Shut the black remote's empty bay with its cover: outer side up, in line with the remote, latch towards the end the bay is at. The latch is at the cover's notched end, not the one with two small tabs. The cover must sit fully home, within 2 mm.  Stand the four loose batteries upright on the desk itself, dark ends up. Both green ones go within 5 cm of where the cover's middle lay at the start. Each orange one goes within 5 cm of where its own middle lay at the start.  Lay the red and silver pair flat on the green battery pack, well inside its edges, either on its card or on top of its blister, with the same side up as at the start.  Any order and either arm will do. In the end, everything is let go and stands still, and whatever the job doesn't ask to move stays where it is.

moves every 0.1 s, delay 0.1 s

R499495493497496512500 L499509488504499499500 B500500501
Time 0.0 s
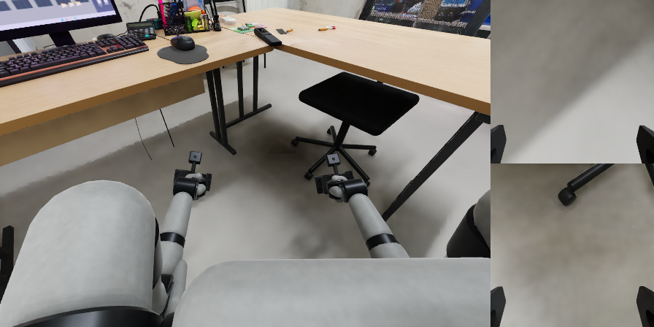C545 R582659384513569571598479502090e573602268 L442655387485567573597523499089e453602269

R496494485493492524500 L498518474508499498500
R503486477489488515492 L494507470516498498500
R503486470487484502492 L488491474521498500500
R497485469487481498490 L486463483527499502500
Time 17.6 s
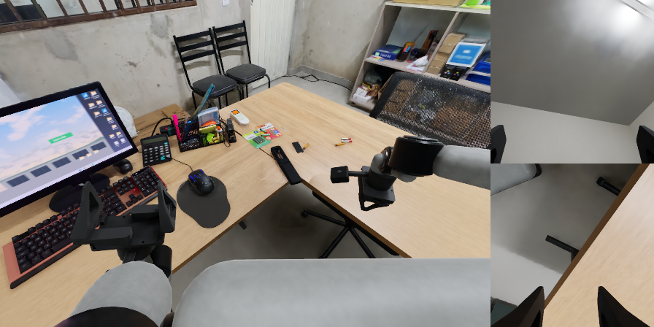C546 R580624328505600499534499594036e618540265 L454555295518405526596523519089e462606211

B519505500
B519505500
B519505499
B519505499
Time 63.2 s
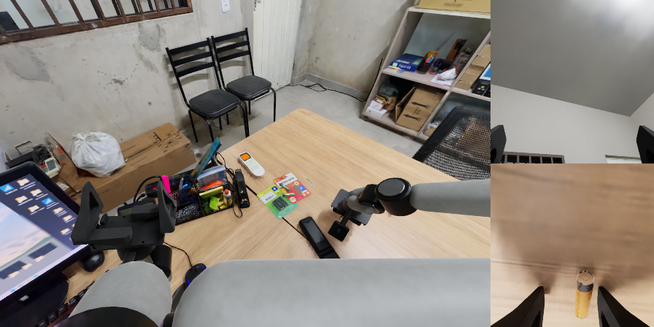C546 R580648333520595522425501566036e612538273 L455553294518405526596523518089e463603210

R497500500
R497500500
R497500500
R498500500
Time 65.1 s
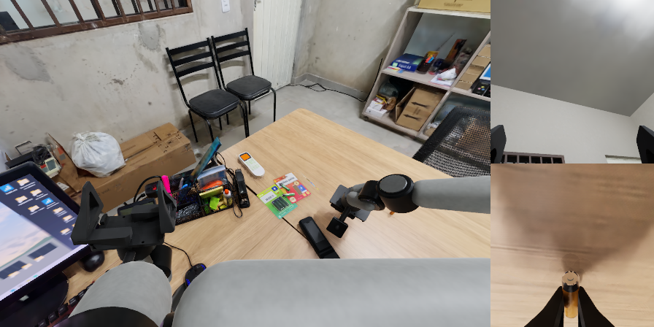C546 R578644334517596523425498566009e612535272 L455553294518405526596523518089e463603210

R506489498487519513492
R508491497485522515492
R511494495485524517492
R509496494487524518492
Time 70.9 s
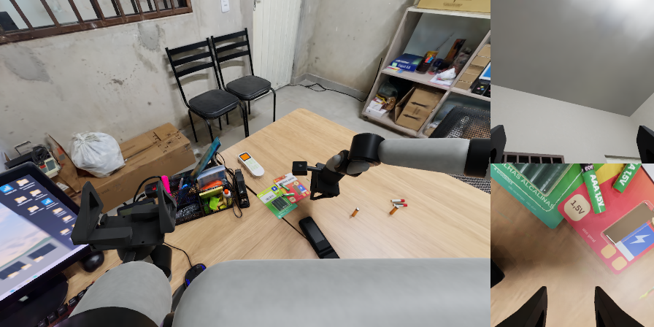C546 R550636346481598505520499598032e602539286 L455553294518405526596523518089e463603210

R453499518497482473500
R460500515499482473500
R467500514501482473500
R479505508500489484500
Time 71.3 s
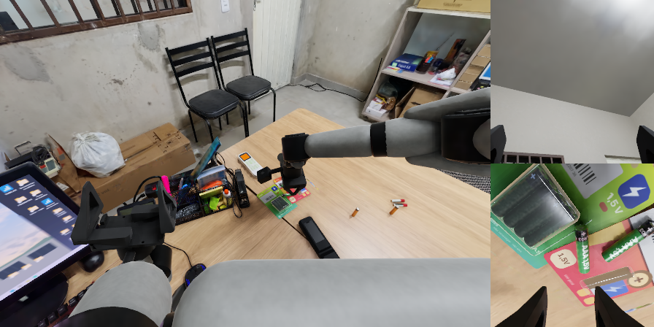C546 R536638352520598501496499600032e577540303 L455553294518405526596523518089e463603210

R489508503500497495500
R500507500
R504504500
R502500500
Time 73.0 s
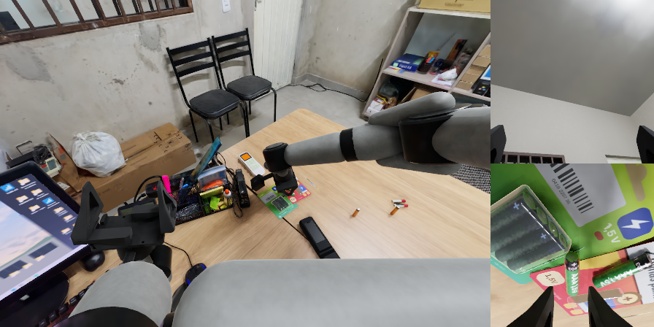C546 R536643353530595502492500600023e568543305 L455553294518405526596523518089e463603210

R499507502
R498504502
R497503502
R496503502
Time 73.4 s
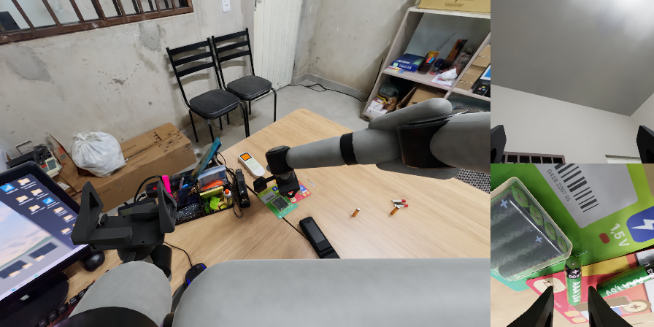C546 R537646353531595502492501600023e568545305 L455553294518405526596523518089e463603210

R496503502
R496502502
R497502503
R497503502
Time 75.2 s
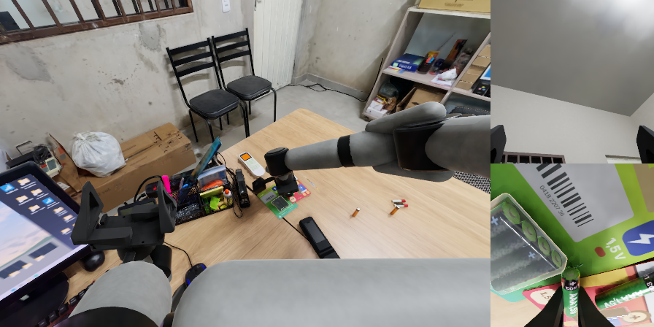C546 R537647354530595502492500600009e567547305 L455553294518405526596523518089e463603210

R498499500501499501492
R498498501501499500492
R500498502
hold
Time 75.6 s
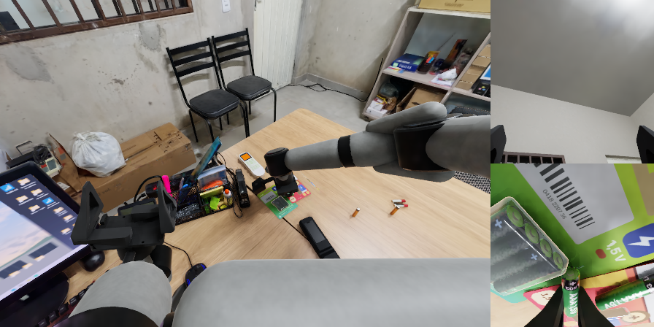C546 R536647354529596503491500600009e567546305 L455553294518405526596523518089e463603210

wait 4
R500496500
R500494500
R499486500
R501480500
R504477498499506507492
R508478495498512514492
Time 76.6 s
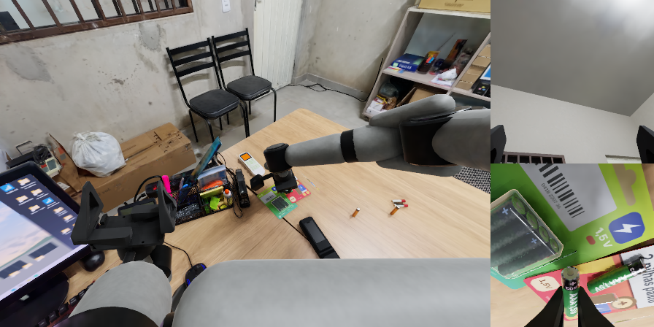C546 R534641353525597502491500600009e572543304 L455553294518405526596523518089e463603210

R519480493500517520492
R525484491501518522492
R529491484501519523492
R529495483502519524492
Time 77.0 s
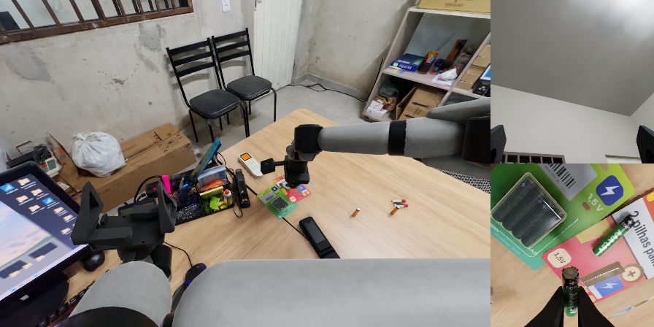C546 R539633351494600503515498599009e591541295 L455553294518405526596523518089e463603210

R528497482504519524492
R530499481505519523492
R530502480507519522492
R530503481508519522492
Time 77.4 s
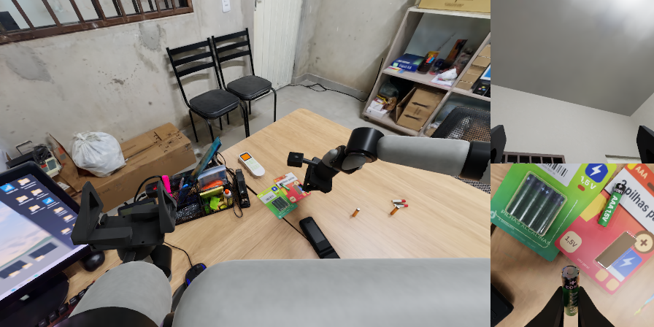C546 R546630347466593515536498593009e608543280 L455553294518405526596523518089e463603210

R529503481509519521492
R530504482511519520492
R528505483513518519492
R527507482514518519492
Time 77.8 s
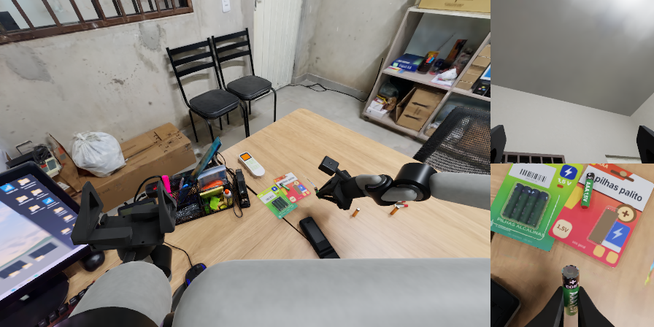C546 R557630341444570545561498579009e618541263 L455553294518405526596523518089e463603210

R525511482515518518492
R525517480514518517492
R520524482515518516492
R514527486517518515492
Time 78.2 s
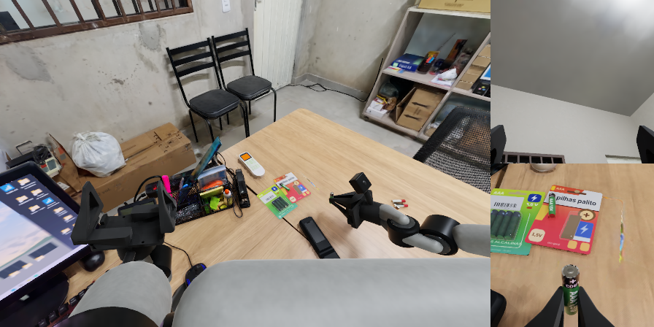C546 R567633337446541573580498560009e619548257 L455553294518405526596523518089e463603210

R502526490510510509492
R495517495503503504492
R497508502
R502507503
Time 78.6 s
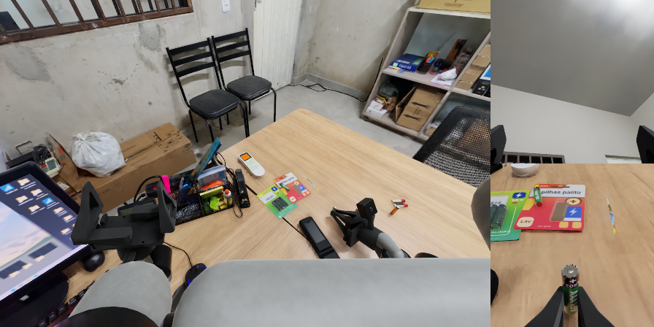C546 R567641334450530581585501553009e617559255 L455553294518405526596523518089e463603210

R500506500
R496505499
R497504500
R498503500
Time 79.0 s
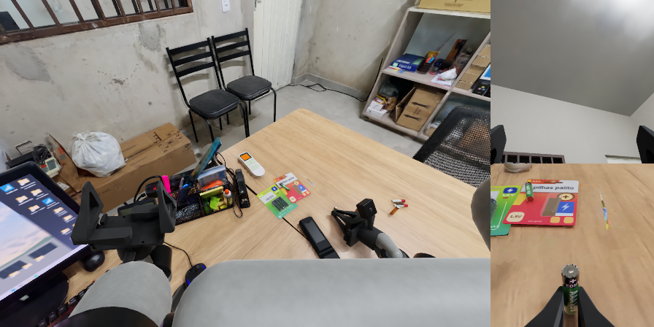C546 R568644334451530582586500552009e616561255 L455553294518405526596523518089e463603210

R498503500
R498503500
R498501500
R497500499
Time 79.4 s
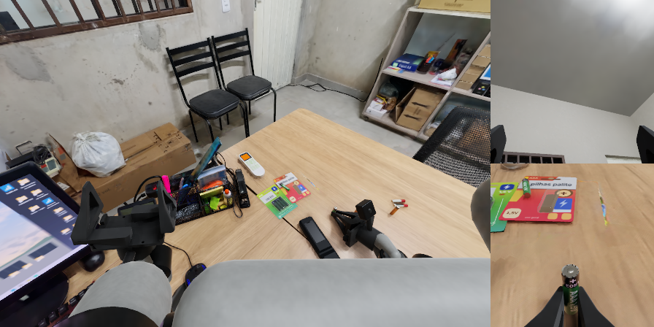C546 R568645335451530582586500551009e616563255 L455553294518405526596523518089e463603210

R498500499
R498500499
R498500499
R498499499
hold
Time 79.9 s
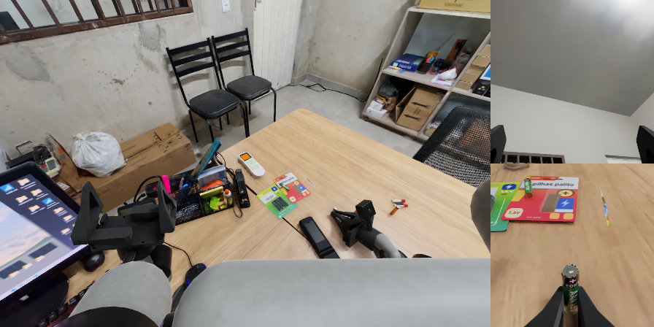C546 R568645334450530582585500552009e616563255 L455553294518405526596523518089e463603210

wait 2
R500500500
R500501500
R500501500500500500528
R500501500499500500528
R500500499499500500523
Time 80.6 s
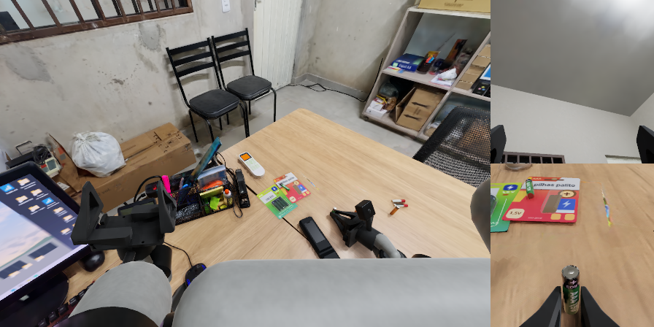C546 R568645334450530581585500553032e615563255 L455553294518405526596523518089e463603210

R500500500500500500505
hold
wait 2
R500493498
R500486496
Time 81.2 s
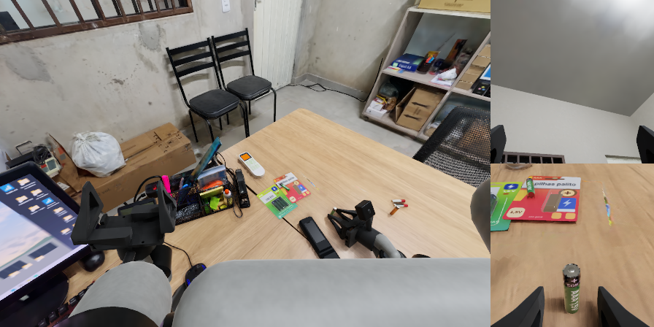C546 R568645334450529581585500553036e616562255 L455553294518405526596523518089e463603210

R501475494
R504470492
R502470500494497494500
R498475506487494490500
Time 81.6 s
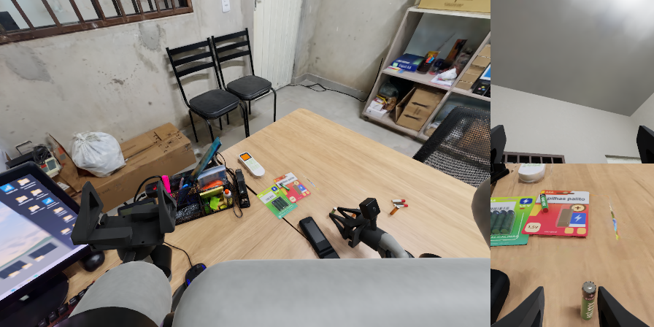C546 R566637331448531580584501554036e618555255 L455553294518405526596523518089e463603210

R490477517483491486500
R483480522481489484500
R477484525481488483500
R473485528482487483500
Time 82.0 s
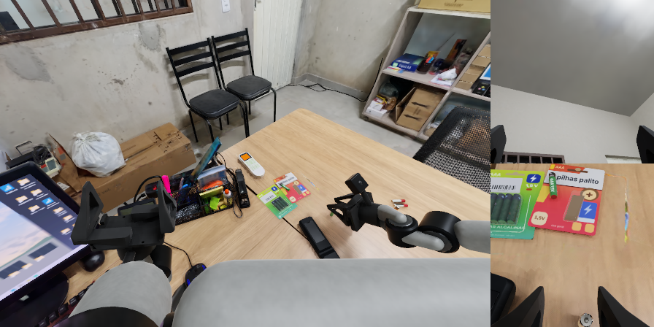C546 R563632336450562560577500564036e619541259 L455553294518405526596523518089e463603210

R468487530483487483500
R466488532484487483500
R466493531484487482500
R467495531485487480500
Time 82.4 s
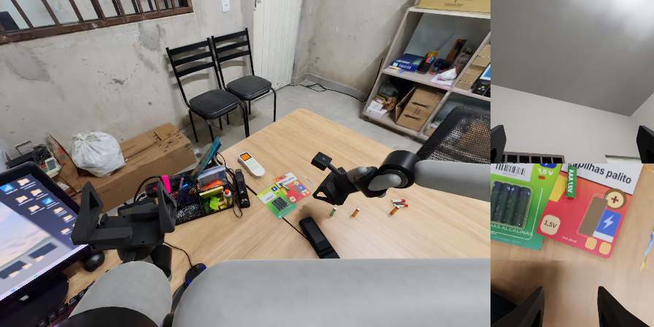C546 R552631346464589528563501577036e611543275 L455553294518405526596523518089e463603210

R465496532487487479500
R463497532488486480500
R465502526487486478500
R467504525488486477500
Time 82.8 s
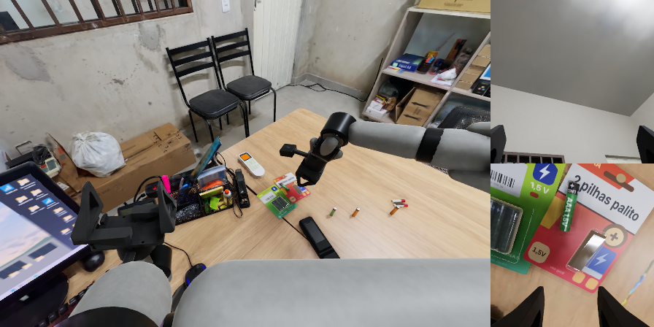C546 R543633358491600504550501587036e588546296 L455553294518405526596523518089e463603210

R470506523490486477500
R474510519491486476500
R482512510495491486500
R484510504499495497500
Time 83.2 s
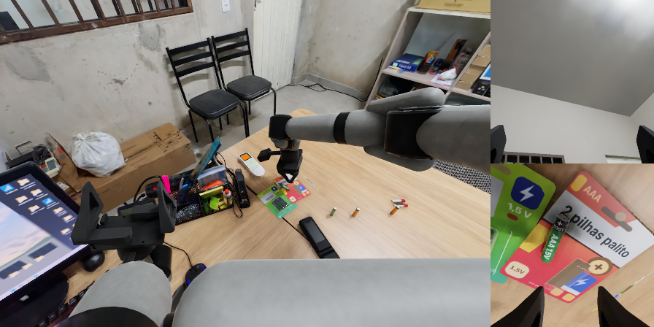C546 R537637364520598493537499593036e561543307 L455553294518405526596523519089e463603210

R496508500
R506504501
R502499502
R501499502
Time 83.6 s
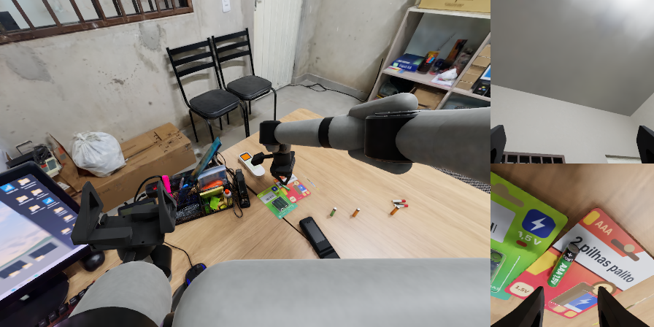C546 R534640364521597492534500594036e555545308 L455553294518405526596523518089e463603210

R500499502
hold
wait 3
R498504499500501500500
R496509498
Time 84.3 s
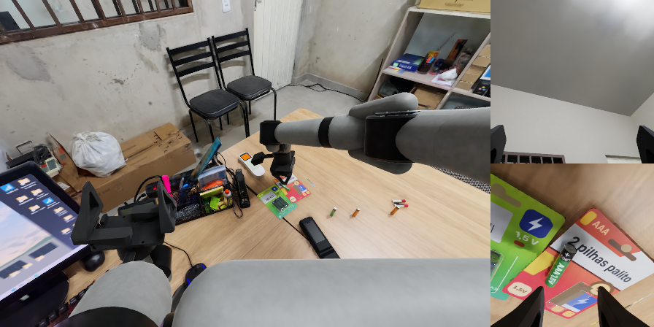C546 R534640365521597492535500594036e555545308 L455553294518405526596523518089e463603210

R497509498
R495508499
R497506501
R499507500
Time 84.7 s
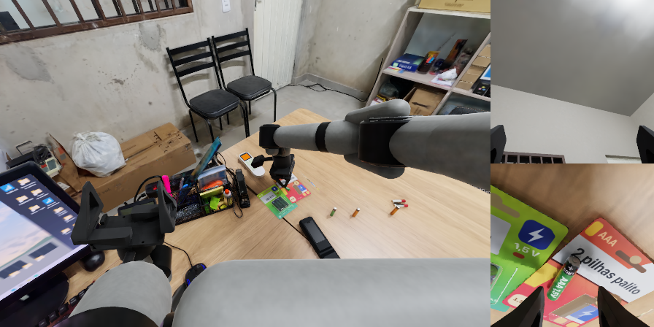C546 R534644364521597491536501593036e554547307 L455553294518405526596523518089e463603210

R499505501
R498503502
R498503502
R498503501
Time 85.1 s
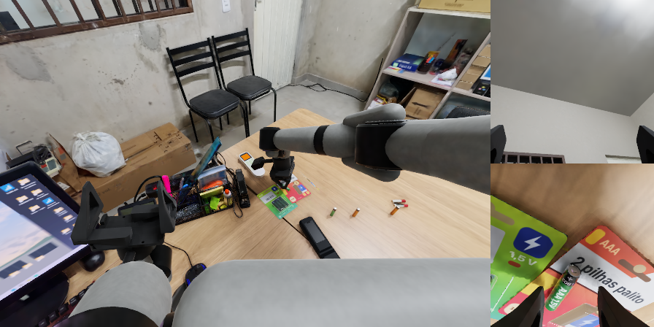C546 R534646364521597491536501593036e553549307 L455553294518405526596523518089e463603210

R498502500
R499502501
R498503502
R499503502
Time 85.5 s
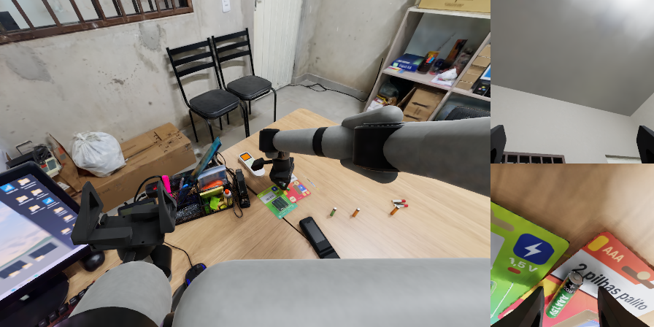C546 R534647364521597491536501593036e552549307 L455553294518405526596523518089e463603210

R498501501
hold
hold
hold
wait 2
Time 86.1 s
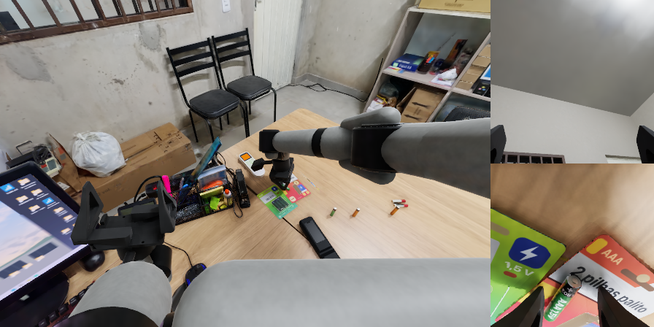C546 R534648364521597492536500593036e552550307 L455553294518405526596523518089e463603210

hold
R499496499
R499493499
R499493497
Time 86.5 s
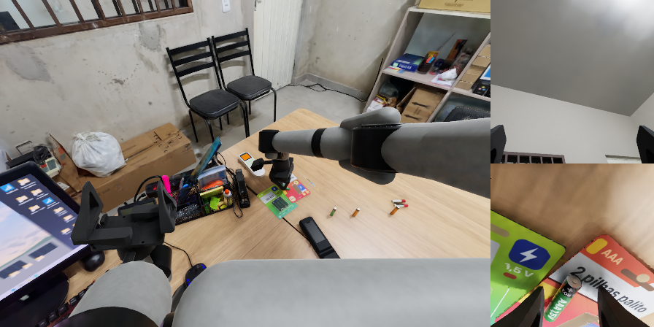C546 R533648364521597492535500594036e552550307 L455553294518405526596523518089e463603210

R500495495
R504496497
R506498499
R505499500
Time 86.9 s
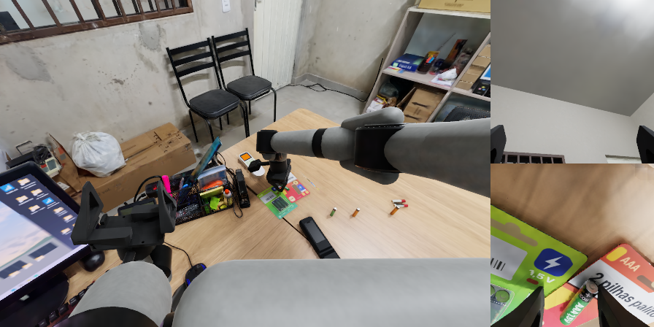C546 R531647362519598492535501594036e553550307 L455553294518405526596523518089e463603210

R505500500
R505499501
R504498501501501499465
R504498501501501499465
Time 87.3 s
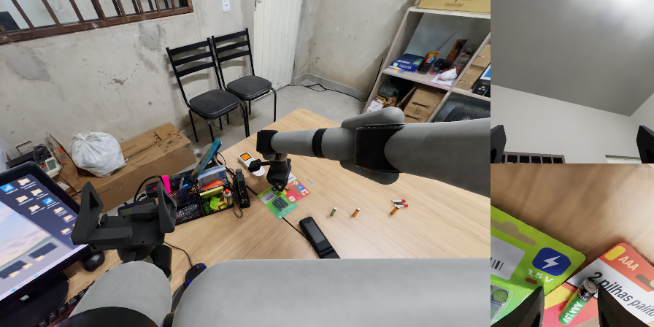C546 R531647363520598492535501594029e553550307 L455553294518405526596523518089e463603210

R504498500500501499478
R504499499500501499492
R503498499500501499492
R502499500500500499492
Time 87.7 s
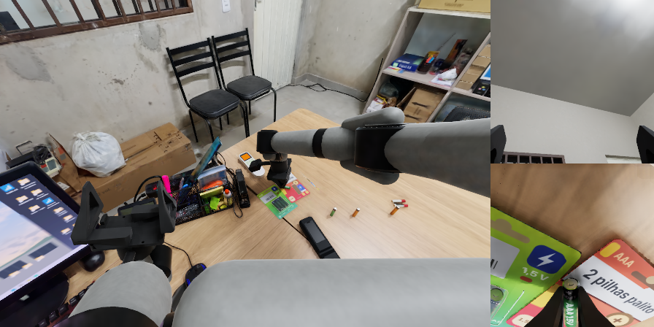C546 R532647363520598493535500594009e553550307 L455553294518405526596523518089e463603210

R500498501
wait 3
R500497500
R500493500
R499486500
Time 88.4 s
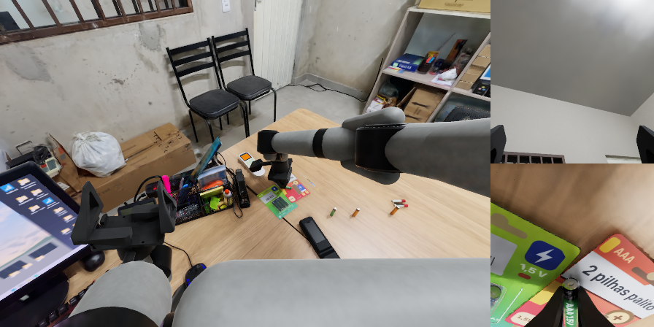C546 R532647363521597493535499594009e554549307 L455553294518405526596523518089e463603210

R501480500
R503470500501502504492
R504463498503503509492
R516455494507505516492
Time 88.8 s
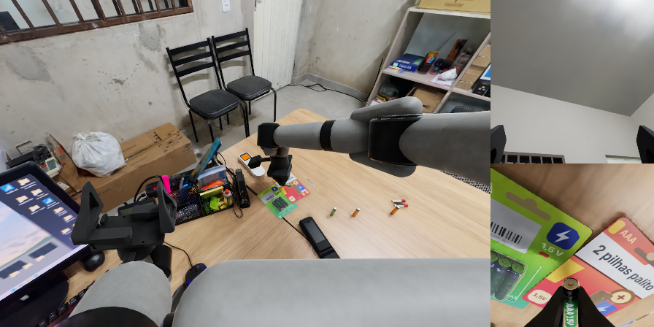C546 R530639361516598492534502594009e561545306 L455553294518405526596523518089e463603210

R527450491511507521492
R542459483512509524492
R548471479513509525492
R548488469512509526492
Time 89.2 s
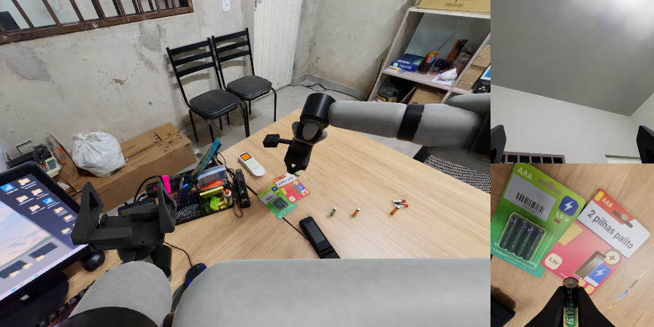C546 R538619355479597511541499591009e595538291 L455553294518405526596523518089e463603210

R546494468512509527492
R547500470514509526492
R547503470515509525492
R545512468514508525492
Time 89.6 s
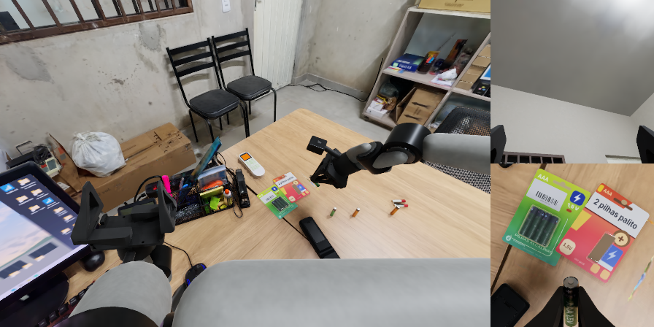C546 R552617344445577532549499587009e616534267 L455553294518405526596523518089e463603210

R542516468514508525492
R541529468514508524492
R538534469516508524492
R527546475515507522492
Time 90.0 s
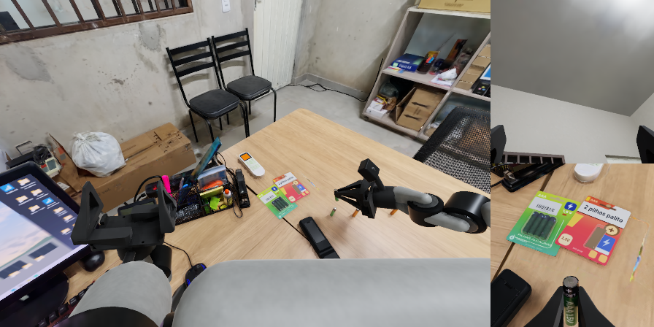C546 R566622334428547551557499582009e620536256 L455553294518405526596523518089e463603210

R514552481513505521492
R499537491508502513492
R494522495502500505492
R495507501
